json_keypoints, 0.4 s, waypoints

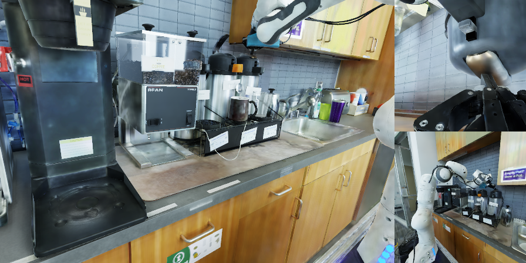R 742 -314 421, 62 -52 -58, 64 76 0, 0. Camera -32 623 345, 75 -60 -29, -61 -79 6
{"arm": {"points": [667.3, -251.0, 491.1, 735.1, -321.7, 420.9, 748.2, -306.1, 420.9]}}

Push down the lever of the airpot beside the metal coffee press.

{"arm": {"points": [652.4, -244.8, 478.6, 720.5, -316.2, 409.6, 733.5, -301.0, 409.5]}}
